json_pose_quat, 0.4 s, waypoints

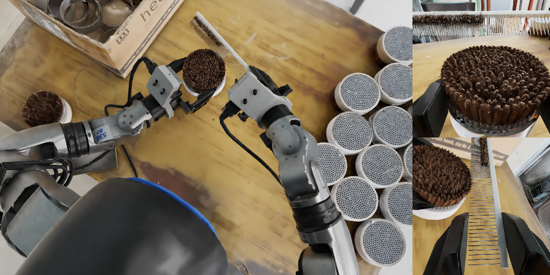R 345 48 127, 51 75 -42, 83 -30 47, 30. L 324 129 82, 93 -34 -12, -34 -94 1, 70. Camera 107 -13 700, 18 11 -98, 52 -86 0
{"right": {"position": [0.345, 0.048, 0.127], "rotation": [0.117, -0.611, -0.581, -0.525], "gripper": 0.030}, "left": {"position": [0.324, 0.129, 0.082], "rotation": [0.118, 0.736, -0.128, 0.654], "gripper": 0.070}}

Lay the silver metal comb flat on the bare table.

{"right": {"position": [0.340, 0.049, 0.110], "gripper": 0.000}, "left": {"rotation": [0.117, 0.735, -0.129, 0.655], "gripper": 0.029}}
